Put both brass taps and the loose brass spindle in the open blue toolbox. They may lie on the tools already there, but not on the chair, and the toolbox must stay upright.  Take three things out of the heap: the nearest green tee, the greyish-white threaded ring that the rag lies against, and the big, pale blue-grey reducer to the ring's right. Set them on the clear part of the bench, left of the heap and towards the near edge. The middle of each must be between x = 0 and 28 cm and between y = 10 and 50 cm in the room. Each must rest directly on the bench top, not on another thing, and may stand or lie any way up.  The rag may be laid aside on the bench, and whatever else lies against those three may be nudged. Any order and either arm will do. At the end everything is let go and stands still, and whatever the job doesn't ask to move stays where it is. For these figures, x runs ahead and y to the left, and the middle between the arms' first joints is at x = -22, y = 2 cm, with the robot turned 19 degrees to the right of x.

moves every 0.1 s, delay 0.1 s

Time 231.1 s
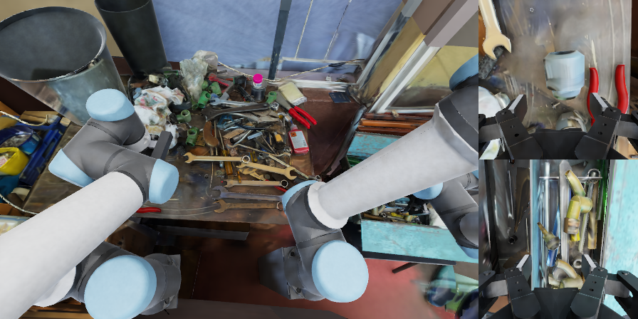C561 R656684306500600500493500400060 L436652326500600500484500401073

L555498615
L545502592
L546509590
L542515580500501500500
L536515566
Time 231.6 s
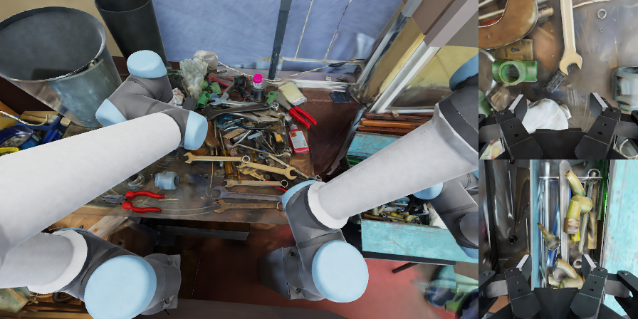C561 R656684306500600500493500400060 L451650357500600500483500402073

L526513547
L517510529
L510507515
L506505507
L503503503
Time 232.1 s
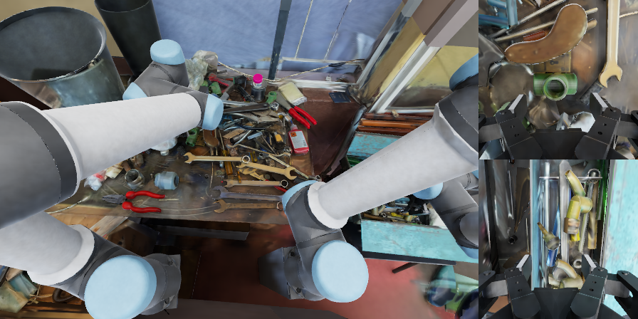C561 R656684306500600500493500400060 L457653368500600500482500402073

L501502500
hold
L499499497
L499499497
L498499497
L499499498
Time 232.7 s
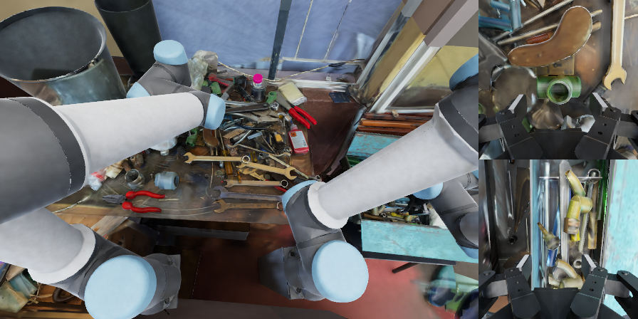C561 R656684306500600500493500400060 L458654369500600500482500402073

L499499499
hold
hold
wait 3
L499504500500500500481
L498507501500500500481
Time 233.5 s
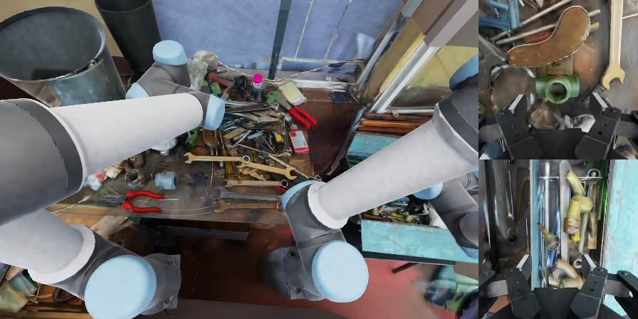C561 R656684306500600500493500400060 L458654368500600500482500402073

L498511501500500500481
L498510501
L498512500500500500490
L499512500
L499513500
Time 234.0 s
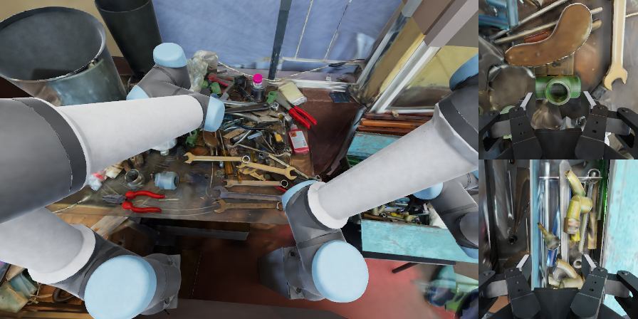C561 R656684306500600500493500400060 L457656369500600500482500402054

L499513500
L499512500
L499511500
L499511500
L499510500
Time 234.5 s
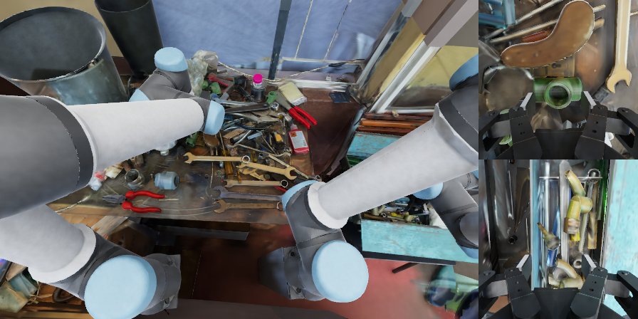C561 R656684306500600500493500400060 L457658369500600501482501402054

L499510500
L499509500
L499508500
L499508500
L499507500
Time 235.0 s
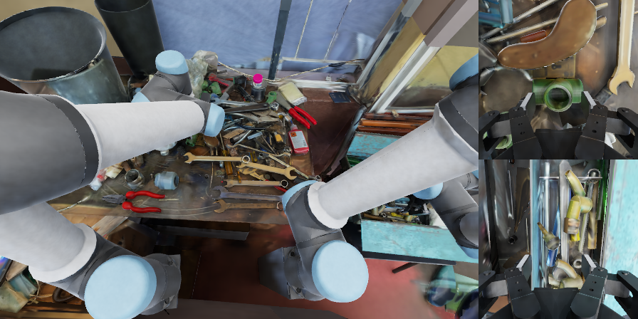C561 R656684306500600500493500400060 L457660369500600501482501402054

L499507500
L499507500
L500507500
L500507500
L499507499
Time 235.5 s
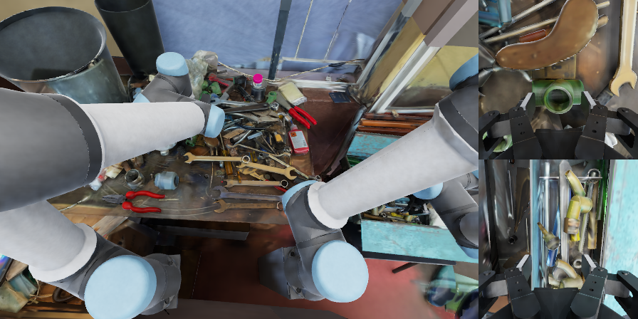C561 R656684306500600500493500400060 L457662369500600501482501402054

L499507499
L499507499
L500507500
L500506500
L500505500
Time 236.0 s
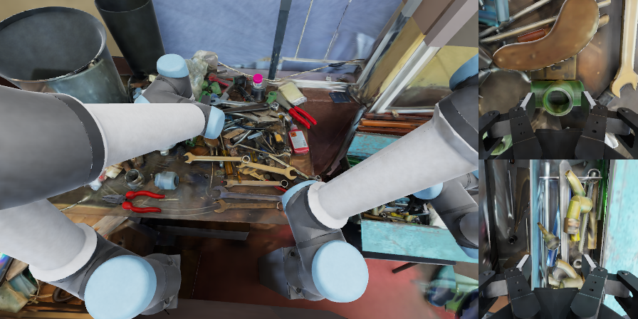C561 R656684306500600500493500400060 L457663369500600501482501402054

L500504500
L500503500
L500503500
L500502500
hold
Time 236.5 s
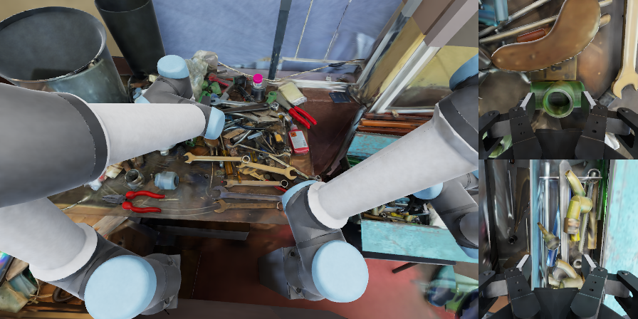C561 R656684306500600500493500400060 L457664369500600500482500402054

L499501499499500500460
L499500499499500500460
L499499499499500500460
hold
L500498500500500500460
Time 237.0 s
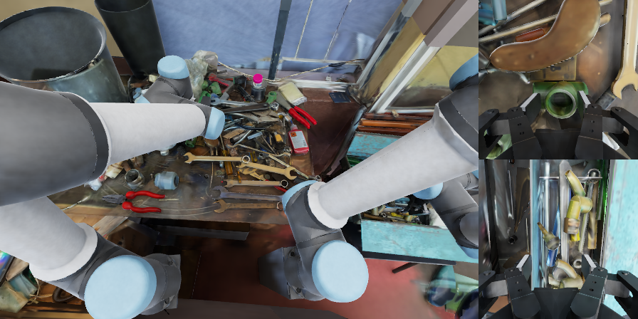C561 R656684306500600500493500400060 L457664368500600500482500402041

L500495500500500500462
L500489499501500500462
L500483499501500500462
L500478498
L500475498
